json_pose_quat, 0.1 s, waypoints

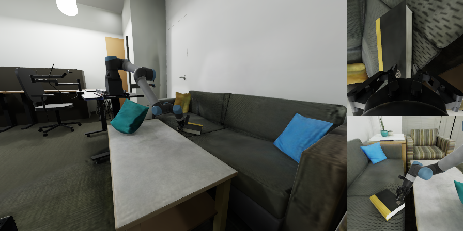R 628 444 -1, -34 54 -77, 37 -67 -64, 50. Camera 1516 -378 422, -76 60 -24, 62 78 0
{"arm": {"position": [0.628, 0.444, -0.001], "rotation": [0.324, -0.909, -0.240, 0.102], "gripper": 0.050}}

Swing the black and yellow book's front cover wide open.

{"arm": {"position": [0.615, 0.461, -0.001], "rotation": [0.313, -0.915, -0.232, 0.102]}}
